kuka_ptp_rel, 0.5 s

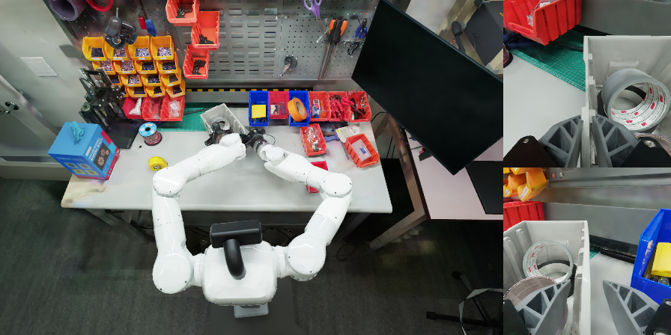R joints -2 -49 -18 -84 93 -6 -15, 692 -54 103, 85 45 -26, 47 -88 0, 32. L joints -11 -80 22 -69 -141 -7 74, 679 96 110, 74 35 -58, 43 -90 1, 4. Camera -153 -39 1189, 50 -3 -87, -10 -100 -2

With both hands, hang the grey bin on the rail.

R: PTP_REL {A1 0.13, A2 -0.23, A3 0.05, A4 0.18, A5 0.03, A6 0.17, A7 0.02}
R: GRIP(0.0)
L: PTP_REL {A1 0.13, A2 0.00, A3 -0.22, A4 0.00, A5 0.24, A6 0.13, A7 0.25}
L: GRIP(0.0)
